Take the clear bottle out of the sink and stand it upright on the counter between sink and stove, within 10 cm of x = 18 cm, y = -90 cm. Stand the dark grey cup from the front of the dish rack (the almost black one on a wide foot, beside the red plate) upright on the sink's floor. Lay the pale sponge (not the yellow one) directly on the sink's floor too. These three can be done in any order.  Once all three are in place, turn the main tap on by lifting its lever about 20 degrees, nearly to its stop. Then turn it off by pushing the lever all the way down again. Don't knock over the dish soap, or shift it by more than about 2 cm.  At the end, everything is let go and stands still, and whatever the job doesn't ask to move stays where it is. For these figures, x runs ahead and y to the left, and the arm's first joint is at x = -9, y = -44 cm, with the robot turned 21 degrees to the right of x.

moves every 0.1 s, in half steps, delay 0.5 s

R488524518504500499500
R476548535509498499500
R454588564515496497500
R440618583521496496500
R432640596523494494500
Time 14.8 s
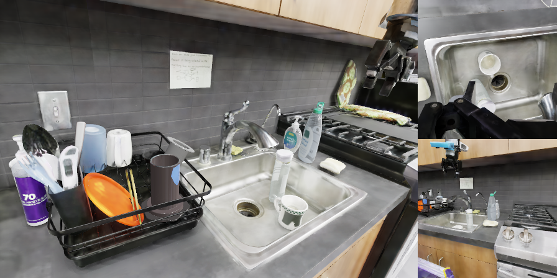C521 R606519391481598489415478453089e656459286

R431648601524492493500
R433648605526492492500
R432646608526492492500
R434642606526492492500
R433640605526492492500
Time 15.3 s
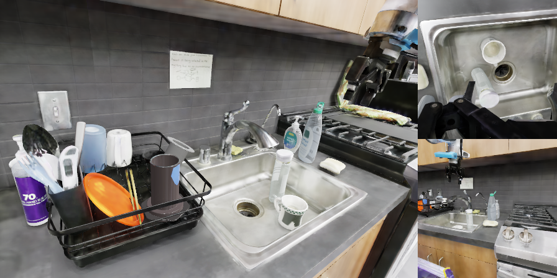C521 R598533402481598498415482451089e652457292

R443618591522492493500
R451598578517492493500
R469558554511494495500
R482524538508496497500
R491500526504496499500
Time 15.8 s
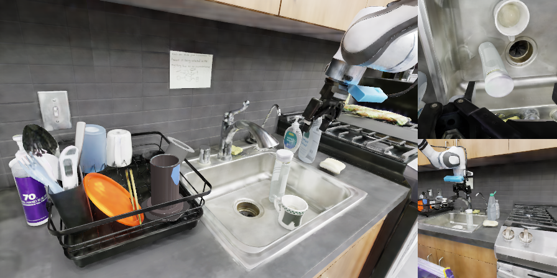C521 R585560420483598514416494447089e641454309

R495490518
R496488512
R498492511
R500494507
R501498504
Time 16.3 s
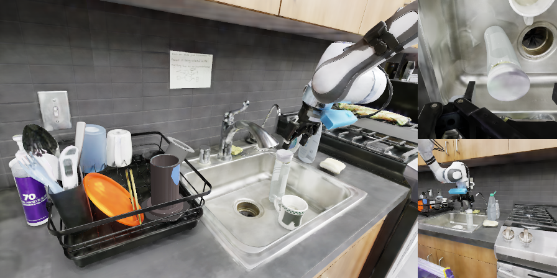C521 R579574428486597520417499445089e631455322

hold
hold
hold
R499522506
R495542511
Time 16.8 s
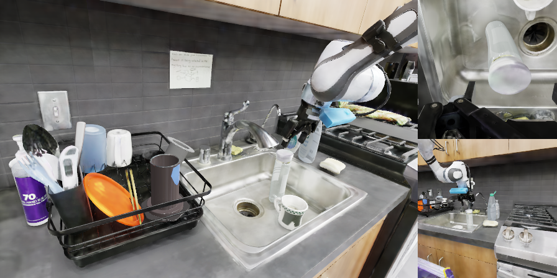C521 R578573430485597521418500443089e630455323

R490560514
R487574516
R482576517
R481572518
R481548515
R485526510
R487508506
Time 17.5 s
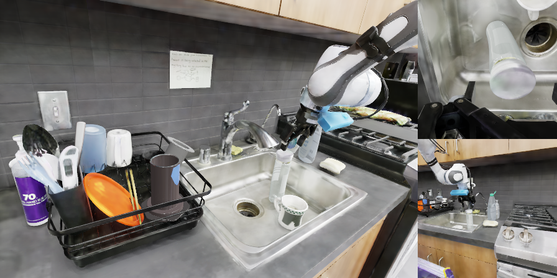C521 R578579431485597521418500443089e628456326

R489498502
R490496499
R492498498
R492500498
R493500497
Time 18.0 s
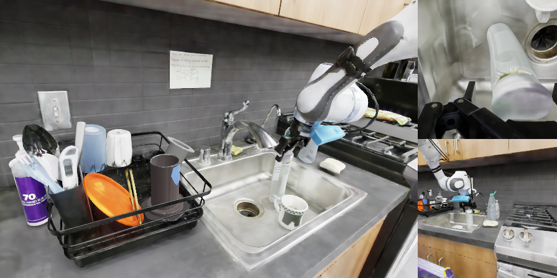C521 R577588433486597520418500443089e622459333

R496500498
hold
hold
hold
hold
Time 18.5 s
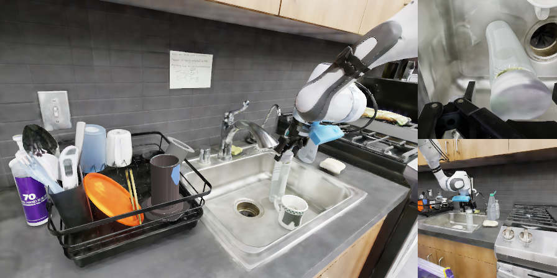C521 R576588433485597521418500443089e622459333

R502500499500500500460
R502500499500500500460
R502500499500500500460
R502500499500500500460
R502500499500500500460
R502500499500500500460
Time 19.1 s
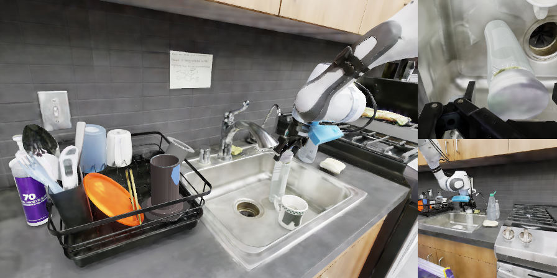C521 R576588433485597521418500443086e622459333

R502502499500500500460
R502502499500500500460
hold
hold
hold
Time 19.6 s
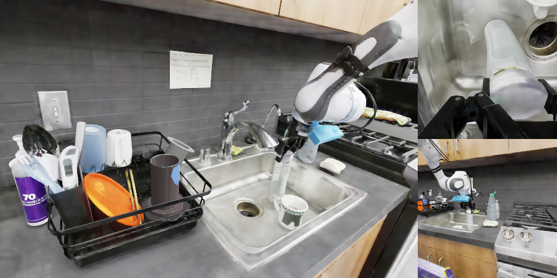C521 R576588433485597521418500443058e622459333

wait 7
R506464498
R508428497
R543382488497500502490
R574336482493502504490
R611316472490502507490
R635314465489500509490
R650328458491498508490
R655346452491498508490
R661370453493498504490
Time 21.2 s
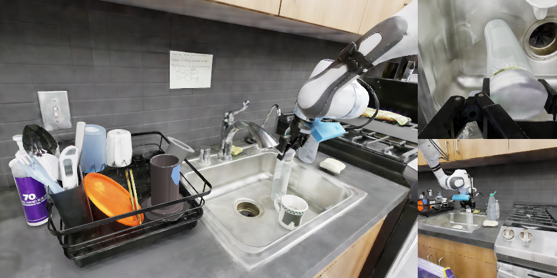C521 R579581433485597519417498444058e627457328

R666388457
R674412466499498498490
R680428474504498495490
R674452483509498492490
R666470490511500491490
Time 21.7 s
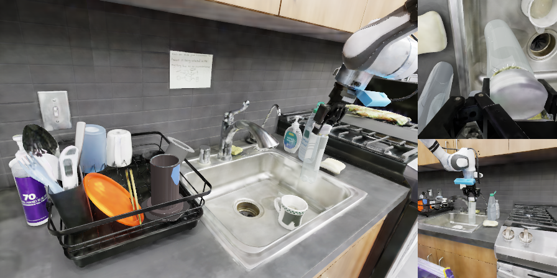C521 R606555429479597513417490445058e642454310

R634486492511500491490
R607494498511500491490
R570502504512500492490
R545508506510500493490
R526508507508500494490
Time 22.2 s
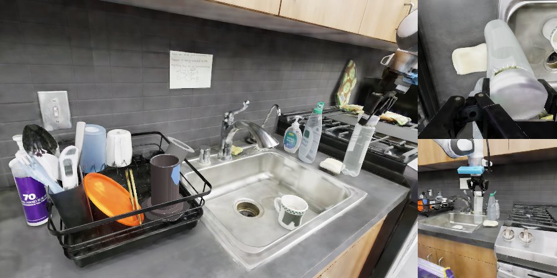C521 R639547426481597516417493444058e650455299

R519506507506500494490
R516502509504500495490
R517500511504500495490
R518496512505500497490
R516496513505500497490
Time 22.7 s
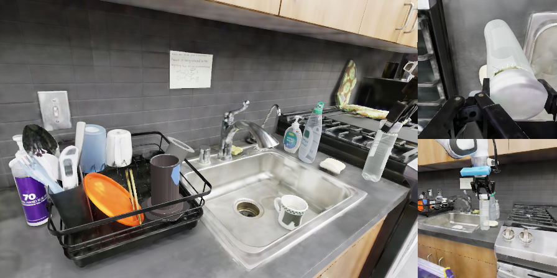C521 R652551425483597519417497444058e652456298

R513494513505502497490
R511492512505502497490
R509492513
R509494511
R509498511
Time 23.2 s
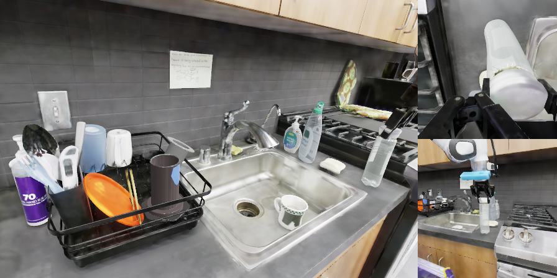C521 R653556424484597519418498443058e652456299

R509500511
R508504509
R508508509
R509508506
R509508506
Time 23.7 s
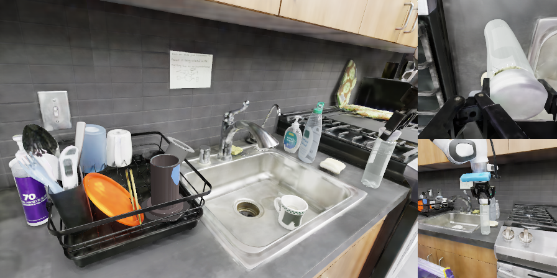C521 R653557425484597520418498443058e652455299

R509508506
R509508506
R509508506
R509508506
R509508506
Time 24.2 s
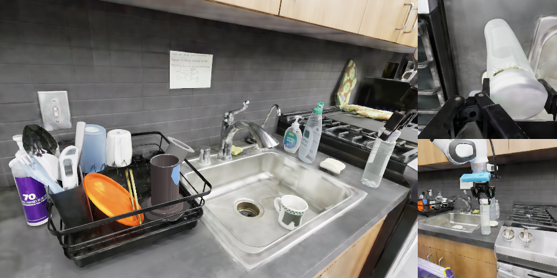C521 R653557425485597521418499443058e652455299

R511508505
R507506503501500497531
R504504502501500497530
R503502501501500497531
R501496502501500497523
R502470503501500497515
R503448505501498497506
R482454531494484499500
R461466553487468499500
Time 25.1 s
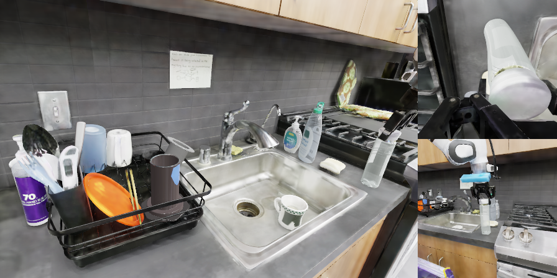C521 R653558425485597521418499443074e652455299

R437490575482452498500
R430512597476440497500
R436534605478432496500
R442546608479428494500
R458558600483424497500
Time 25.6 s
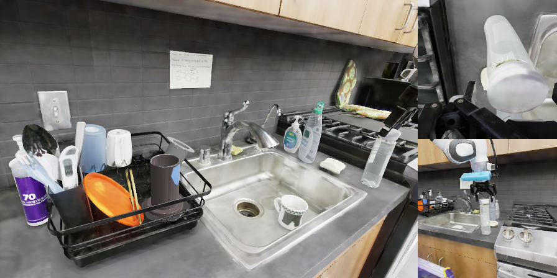C521 R650554427483596520422499438089e650455303

R472562591487422499500
R488564575492422503500
R498562562494422506500
R508560545499422510500
R512558533503424515500
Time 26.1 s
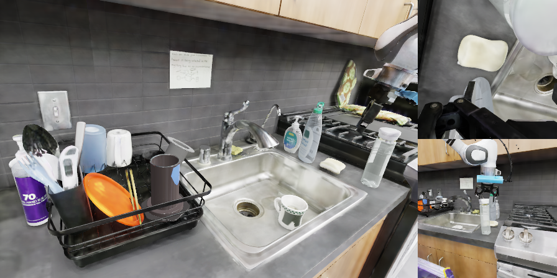C521 R635560441476597503455491411089e640457326

R516556521505424518500
R519554511506426523500
R518546505506434523500
R515538504504442521500
R506518506503460515500
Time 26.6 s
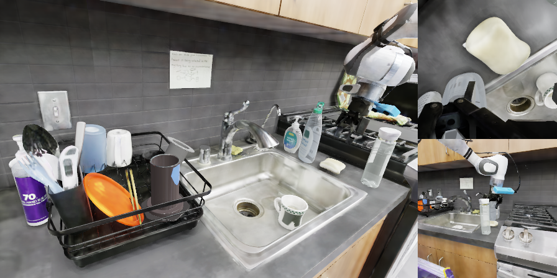C521 R633575450474596491504491400089e628464347

R498500508499478510500
R492486510497490507500
R489480509496494505500
R490480507496496505500
R492482506
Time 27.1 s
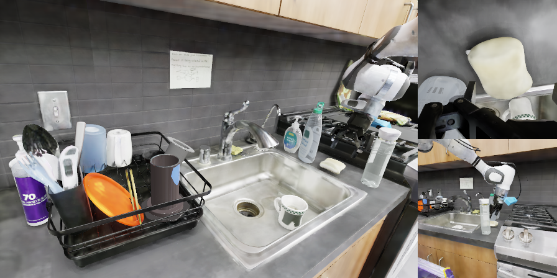C521 R638588450469594484543499410089e629470356

R496486505
R499492503
hold
hold
hold
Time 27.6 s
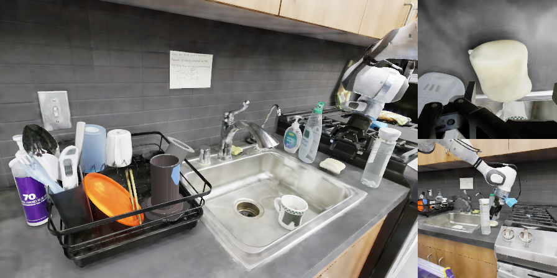C521 R637587450468593483548500412089e629471358

hold
hold
hold
hold
R497516502
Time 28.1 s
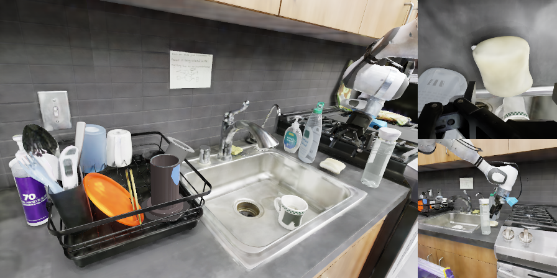C521 R637586451467592482548500412089e629472359

R490536507501498497500
R483556504
R479570502
R479576502
R480574499
R487552499506500501500
R496530501507500500500
R501514504508500502500
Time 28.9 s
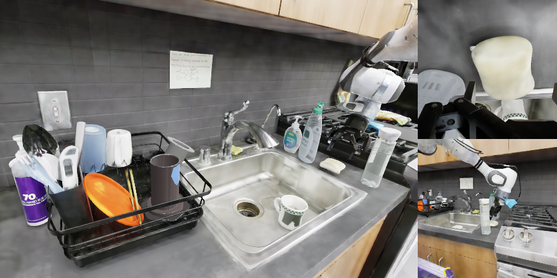C521 R635591450468592479549498413089e628474361

R502504506508502502500
R501504504508502502500
R501504504508502502500
R500504500506500501500
hold
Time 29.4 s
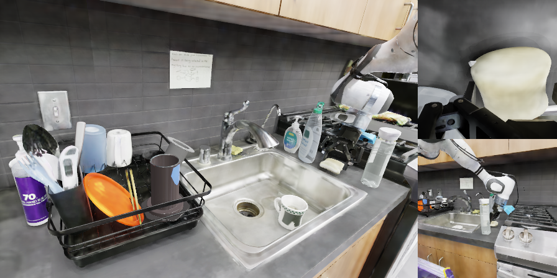C521 R632600449468592478550496413089e627477364

R498498497
R498496497
R497496495
R496496498
R496496498
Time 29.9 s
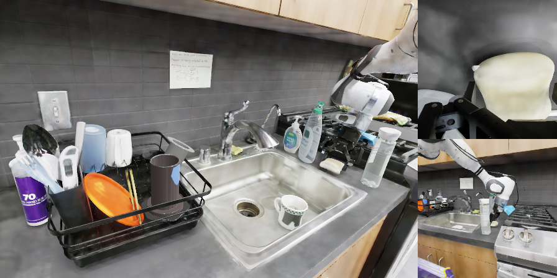C521 R633601450468593481549499413089e627477364

R497496499
hold
hold
hold
hold
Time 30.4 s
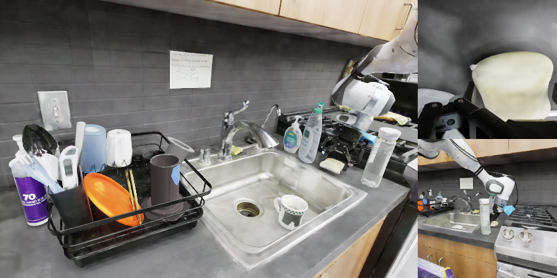C521 R632600450467593481549499413089e627476364

hold
R501502502500500500460
R501502502500500500460
R501502502500500500460
R503502501500500500460
R502502499500500500460
R502502499500500500460
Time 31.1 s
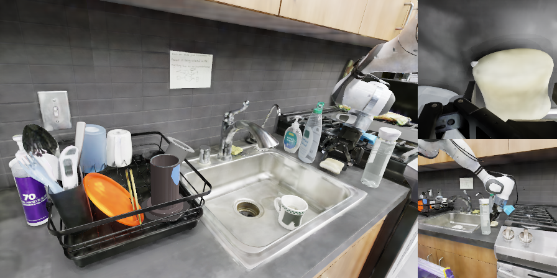C521 R632600450467593481549500413086e627476363

R502502499500500500460
hold
hold
hold
hold
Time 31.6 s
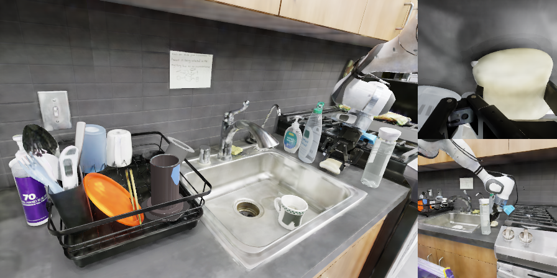C521 R632600450467593481549500413070e627476363

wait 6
R507476503498500497490
R512452507497502495490
R533416514494504487490
R551382519488506479490
R559344521482514473490
R561322519481520467490
R538320503485532469490
R515328490487540470490
R468356459496554479490
R432380437503564483490
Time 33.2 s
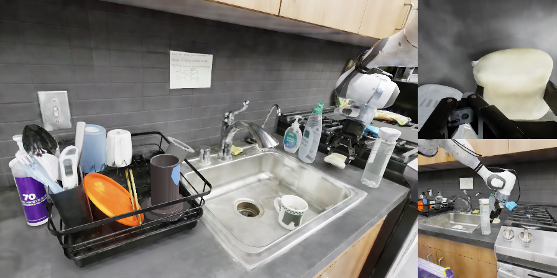C521 R639589452474594480548495412070e628473360

R389422413510570493490
R363458399517574501490
R349508396518572512490
R346544398516566521490
R356580418511558524490
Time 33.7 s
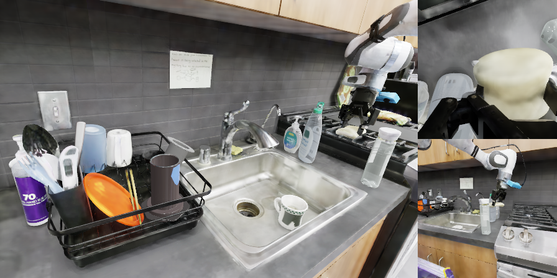C521 R640560453483597482522486403070e631466349

R366604440507554529490
R380622467502550528490
R390632489499546524490
R393640513495546518490
R394646532493544512490
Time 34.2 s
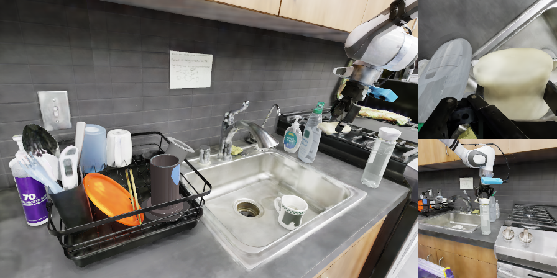C521 R612562439473596502481497402069e634457329

R393650549492546506490
R390652561489548502490
R387652573489550498490
R389656579489552498490
R409644573491544497490
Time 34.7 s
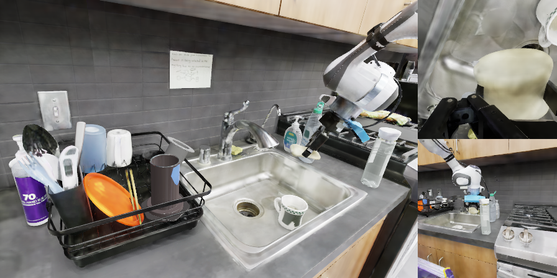C521 R589586433458590513453490413069e626459332

R427632563493534497490
R452606554496522498490
R467580548500514500490
R476554540501510502490
R480536535502506503490
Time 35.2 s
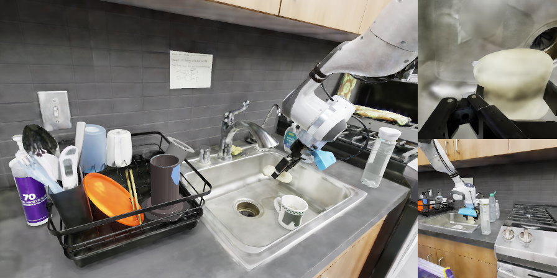C521 R571613438462591518429484432069e607471348

R481520532
R481508529
R483504528
R482504524
R484504523
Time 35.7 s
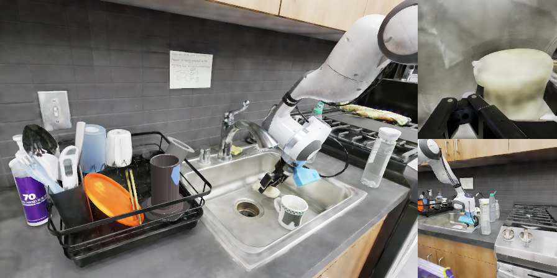C521 R568629441466592519422484439069e597483357

R483504521
R486504519
R490506514
R496504508
R499504503
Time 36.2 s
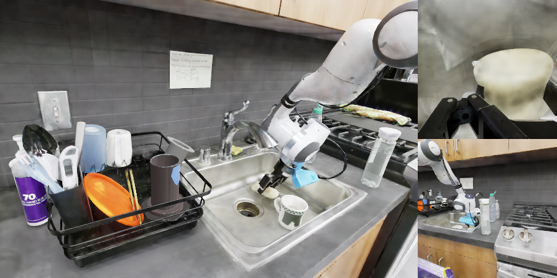C521 R567629443466592519422484439069e597485358

hold
hold
hold
hold
R502500499500500500520
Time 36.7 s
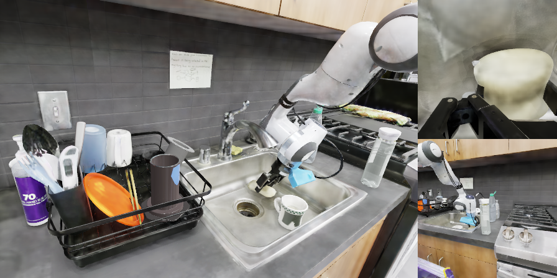C521 R565630445465591520422483439069e597486360

R502500499500500500520
R502500499500500500520
R500500500500500500513
R497474499500500500505
R497446499
R499416498
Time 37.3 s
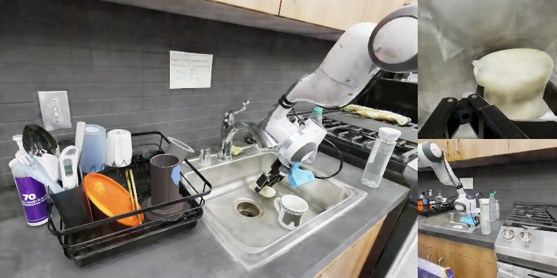C521 R565630445465591520422484439075e596487360

R502388492498502504500
R511354476493502512500
R516332456488502518500
R522316435481504529500
R527308417477504537500
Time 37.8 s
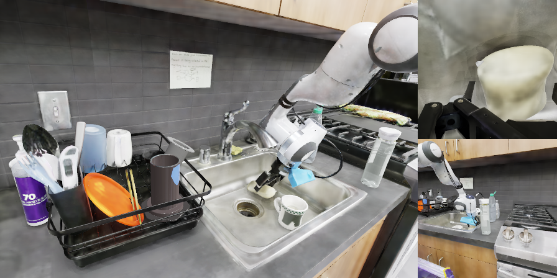C521 R565627447465591521423484438089e598484358

R527308400473506539500
R527312389470506542500
R517318378470508534500
R507324370468510528500
R486334360469514515500
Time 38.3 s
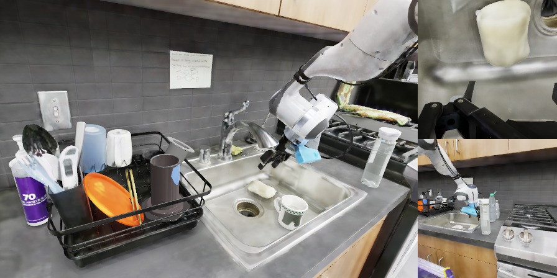C521 R567601449456587521423476440089e608471348

R471342356470516506500
R448358350472520494500
R432372343474522486500
R416398342477524479500
R413422347478526474500
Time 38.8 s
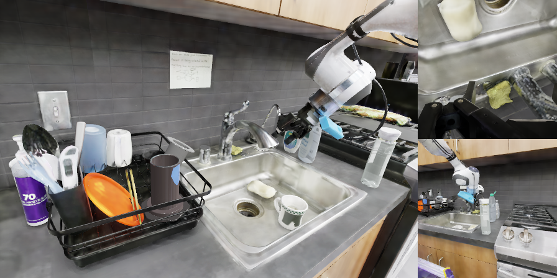C521 R569567438442580515426456450089e627458329

R409452352481526472500
R408472362483528471500
R405492371487528473500
R401502381488528472500
R399512387491530472500
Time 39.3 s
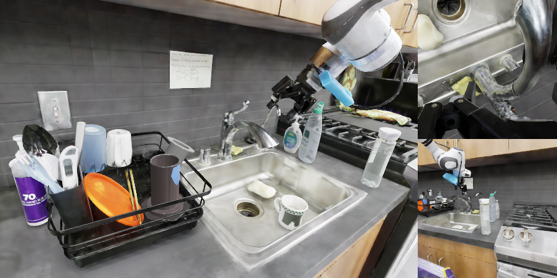C521 R551540416449585515418457464089e639454309

R396520394493530471500
R391532402494532470500
R389542408496532469500
R386550415497534466500
R385554421497534466500
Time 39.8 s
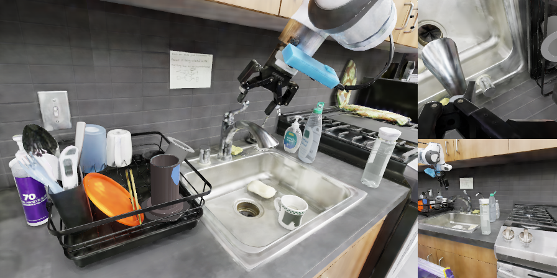C521 R527535390463591518408467477089e636454301

R384556426498536465500
R382558432501536466500
R400552447502532470500
R416548460501530473500
R451534487501524480500
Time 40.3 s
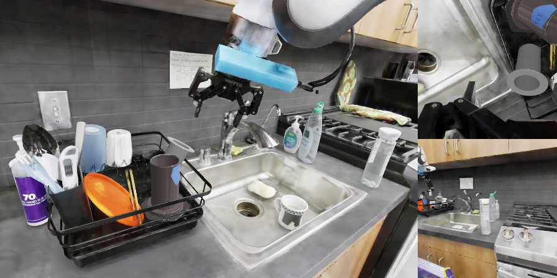C521 R503541368480595523402481491089e623456308

R478520503502518484500
R501508512504512488500
R513500513507510488500
R521498510507510488500
R523498506507508488500
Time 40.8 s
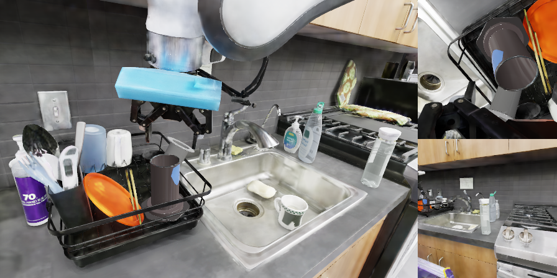C521 R484550354496597524400495504089e605462323

R519502504506506491500
R515504504504504492500
R509506506504504495500
R504504507
R501502504
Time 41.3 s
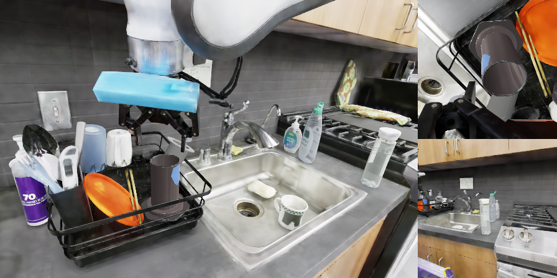C521 R482550356499597523400497508089e600465327

hold
hold
hold
hold
hold
